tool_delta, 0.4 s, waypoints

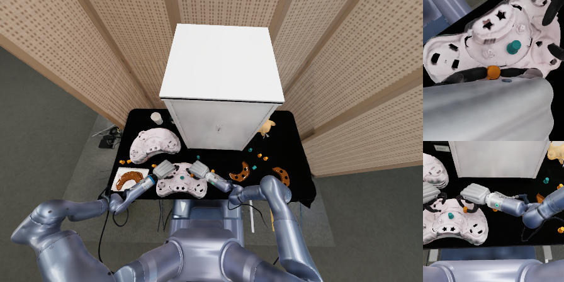R -108 817 95, -43 85 -30, -75 -15 65, 16, tips 6 102 105, -7 121 136, -14 88 86, -30 82 72, -47 87 67. L -219 814 106, 29 94 -18, 51 0 86, 32, tips -14 105 115, -4 132 140, 8 84 88, 24 83 75, 41 91 65. Camera 901, 2 93 37, 100 -2 0

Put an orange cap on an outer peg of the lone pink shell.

R520498521506501490484 L502501498500500501507t500500499i500500500
